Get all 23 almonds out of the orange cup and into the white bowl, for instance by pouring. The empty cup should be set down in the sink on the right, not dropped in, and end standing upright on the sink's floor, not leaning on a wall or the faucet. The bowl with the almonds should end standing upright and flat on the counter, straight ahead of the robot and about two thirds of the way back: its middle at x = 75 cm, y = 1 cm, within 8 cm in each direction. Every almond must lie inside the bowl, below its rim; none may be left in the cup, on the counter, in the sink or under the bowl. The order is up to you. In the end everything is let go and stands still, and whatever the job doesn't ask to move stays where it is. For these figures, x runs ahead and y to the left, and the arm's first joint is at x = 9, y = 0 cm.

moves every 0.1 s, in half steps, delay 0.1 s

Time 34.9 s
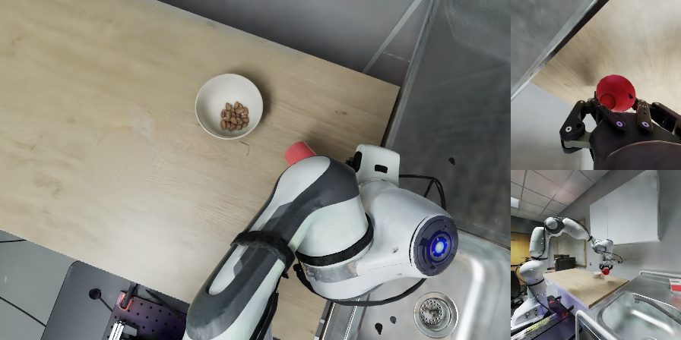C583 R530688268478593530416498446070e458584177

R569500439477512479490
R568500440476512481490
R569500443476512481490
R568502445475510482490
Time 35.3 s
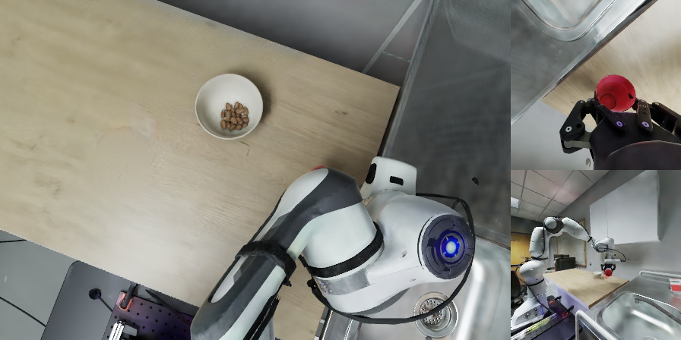C583 R540689257489598517413499450070e458584176

R569506447475510482490
R569510447474510484490
R568512449473510486490
R568510449473510486490
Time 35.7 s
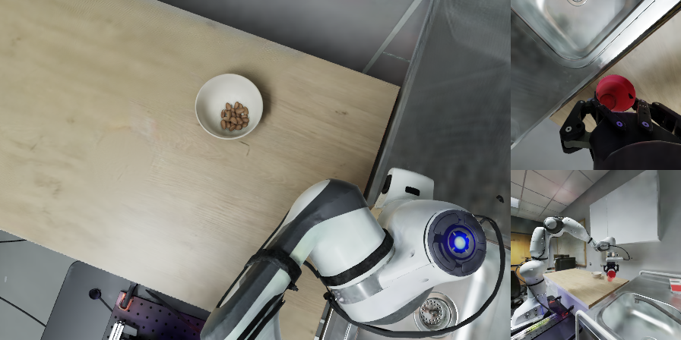C583 R552690246499600502411500454070e461585177

R568510449473510488490
R568510449471510487490
R567510451471510487490
R569510452471508487490
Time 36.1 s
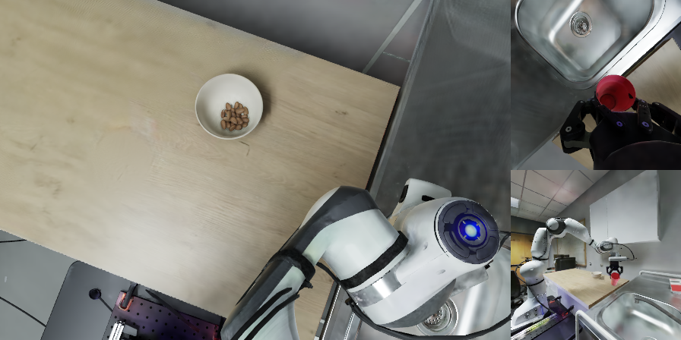C583 R562692235506599486409500458070e464587180

R569510454473508488490
R569510452473508488490
R569512452473510488490
R569512452471510487490
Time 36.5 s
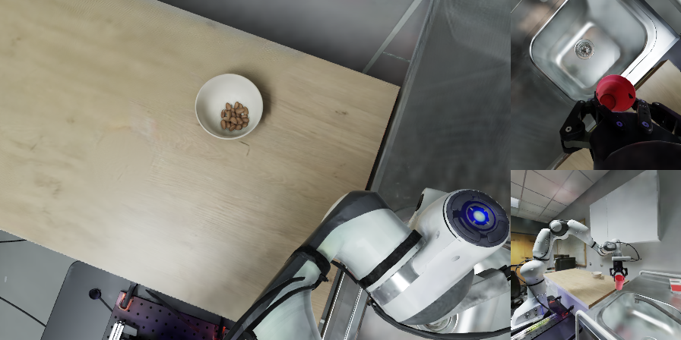C583 R573693224512595471407500462070e469591183

R569512452470510489490
R570514455470508489490
R572514455470508489490
R573514454470508489490
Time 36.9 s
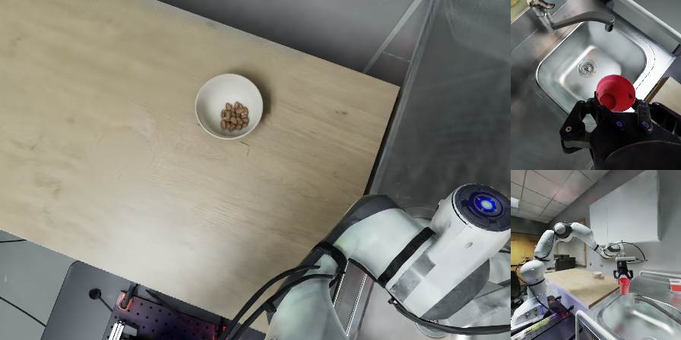C583 R583694214516588455406500466070e474596187

R570518456472508490490
R566522459474508491490
R558536469477508492490
R550546476481506494490
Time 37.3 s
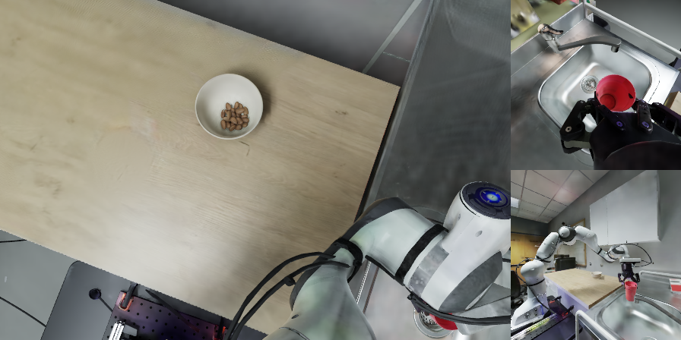C583 R594697203518578440404500470070e480604192

R536562488485504495490
R528574495489504495490
R516588503495502498490
R511596509
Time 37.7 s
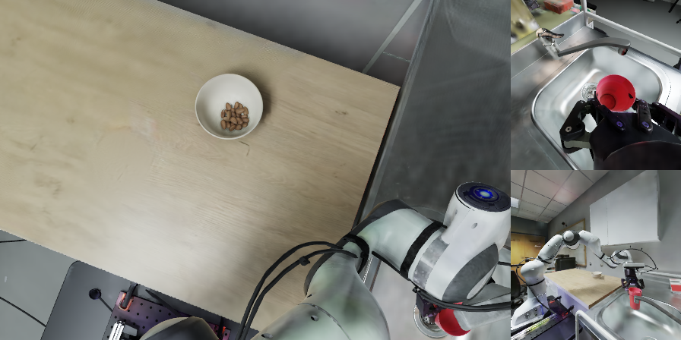C583 R597705200518574435404499473070e485611196

R509602515
R511606516
R511608516
R511604516505498498490
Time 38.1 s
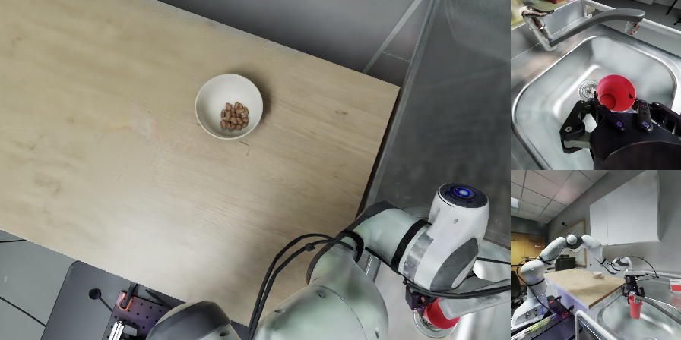C583 R597719200518573433404498473070e488617199

R510580513505498498490
R510570513507500499490
R510560513507500499490
R509556515510500498490
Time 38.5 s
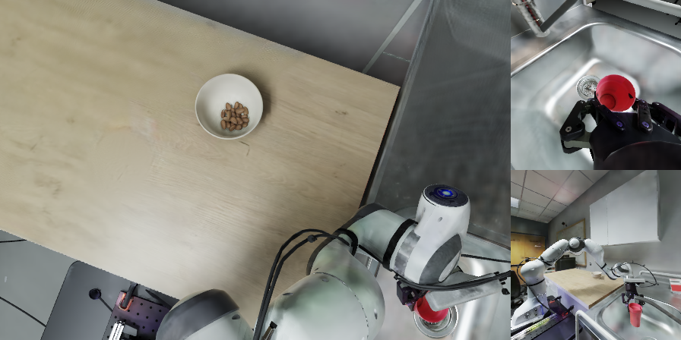C583 R597729200518572433404498472070e490623201

R509550515510500498490
R507546514509500500490
R504542515509500500490
R504540515509500500490
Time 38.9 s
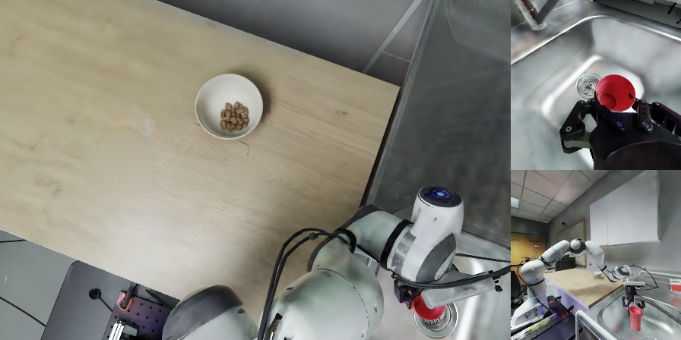C583 R598734200518572433404498472070e491626201

R504540515509500500490
R504536515509500500490
R504536515509500500490
R504536515509500500490
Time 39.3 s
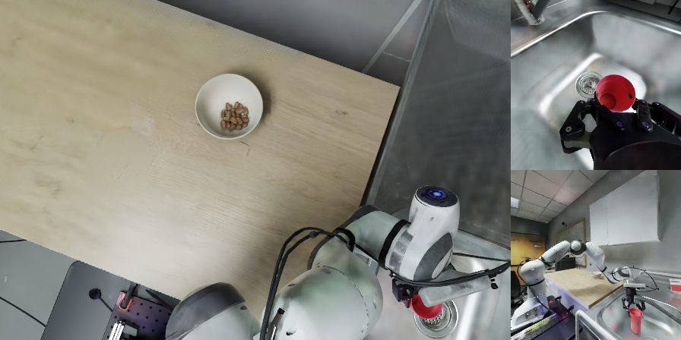C583 R598737200519571432404499472070e492627202

R502532514511500500490
R502526514511500500490
R502522514511500500490
R502520514511500500490
